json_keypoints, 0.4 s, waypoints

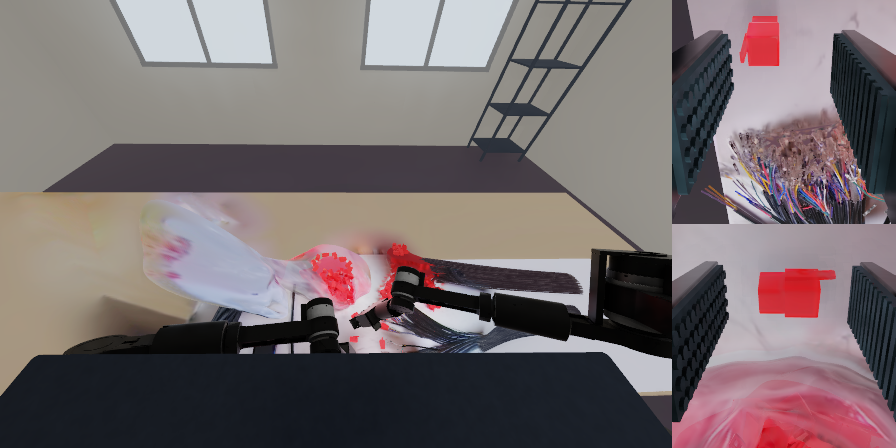R 431 -111 49, 28 18 -94, -55 83 0, 45. L 232 -85 88, 1 -28 -96, 100 4 0, 36. Base. Camera 105 -2 893, 70 -2 -72, -1 -100 2
{"right": {"points": [396.9, -132.5, 161.6, 449.0, -137.8, 48.8, 413.0, -83.3, 48.6]}, "left": {"points": [230.3, -51.8, 202.8, 259.9, -83.8, 87.6, 204.2, -86.3, 87.5]}, "base": [0.0, 0.0, 0.000]}

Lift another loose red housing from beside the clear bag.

{"right": {"points": [415.8, -120.0, 146.9, 468.6, -126.2, 34.2, 431.5, -70.1, 33.8]}, "left": {"points": [230.3, -51.7, 202.6, 260.7, -83.7, 87.4, 203.4, -86.3, 87.3]}, "base": [-0.2, -0.1, 0.000]}
